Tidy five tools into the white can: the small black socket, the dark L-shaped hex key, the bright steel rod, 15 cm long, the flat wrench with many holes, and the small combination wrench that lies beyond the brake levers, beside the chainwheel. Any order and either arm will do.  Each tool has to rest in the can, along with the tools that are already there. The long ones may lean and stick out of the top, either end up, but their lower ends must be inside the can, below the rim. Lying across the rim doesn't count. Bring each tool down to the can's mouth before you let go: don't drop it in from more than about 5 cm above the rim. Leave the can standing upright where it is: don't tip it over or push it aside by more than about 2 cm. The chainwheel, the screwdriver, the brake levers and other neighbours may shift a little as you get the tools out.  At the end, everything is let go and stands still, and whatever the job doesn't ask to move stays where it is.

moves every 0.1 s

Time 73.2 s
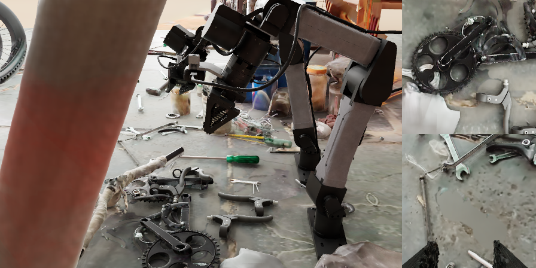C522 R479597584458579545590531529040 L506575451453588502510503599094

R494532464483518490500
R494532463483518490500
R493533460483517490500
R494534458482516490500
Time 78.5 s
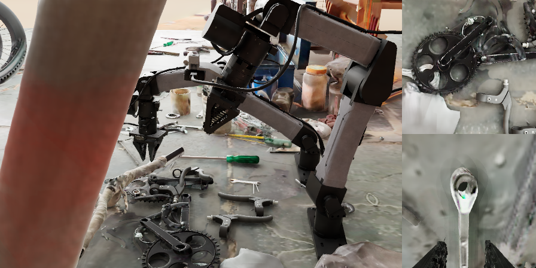C522 R460644547494600499593505464029 L506575451453588502510503599094

R498512503
R499512503
R501515503
R502513503
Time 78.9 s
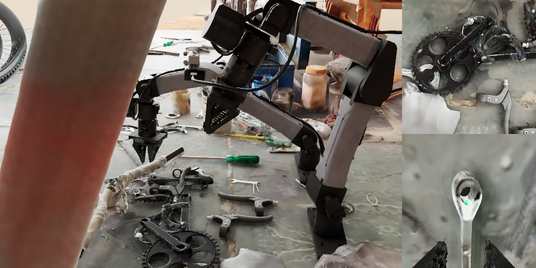C522 R459647547494600499593505464029 L506575451453588502510503599094

R501512503
R500510503
R500508503
R501507503
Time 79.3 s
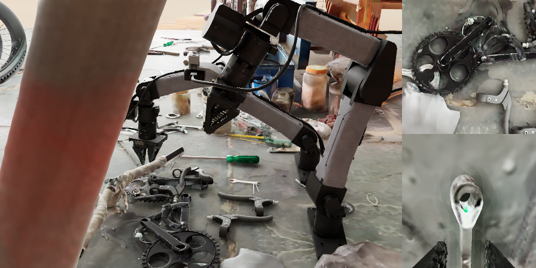C522 R459648547494600499593506464029 L506575451453588502510503599094

R501506503
R502506503
R502505503
R502505503
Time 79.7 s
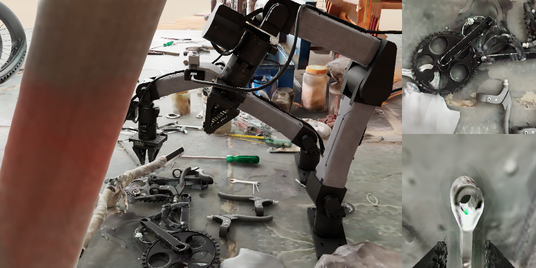C522 R459649547494600499593506464029 L506575451453588502510503599094

R501503503
R500502502
hold
hold
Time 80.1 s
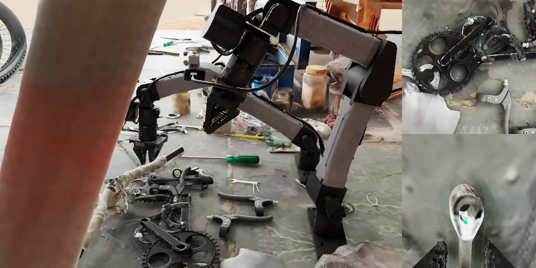C522 R459650548494600499593505465029 L506575451453588502510503599094

hold
hold
hold
R500500500500500500471
R500501500500500500471
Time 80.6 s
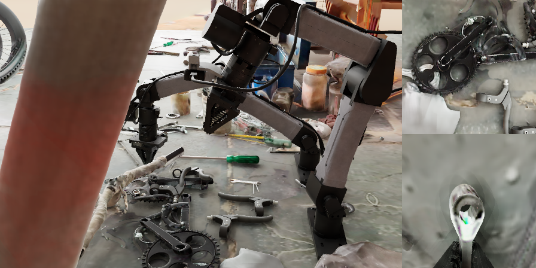C522 R459650548494600499594505465010 L506575451453588502510503599094

R500501500500500500490
R502503500500500499495
R501503500500500499495
R501502500500500499495
R501502500
R501502500
R501502500
R501502500
R501502500
R501502500
R501502500
R501502500
R501502500
R505493509
R508484518
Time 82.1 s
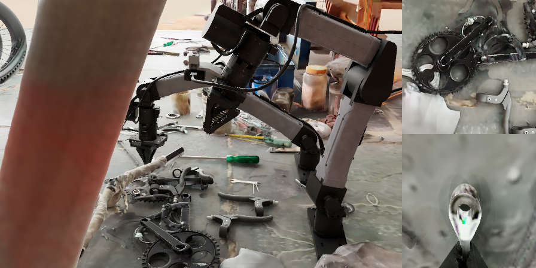C522 R459649549494600499594505465005 L506575451453588502510503599094

R511462522501499500495
R512440522503499502495
R515424520506496506495
R521416518509494508495
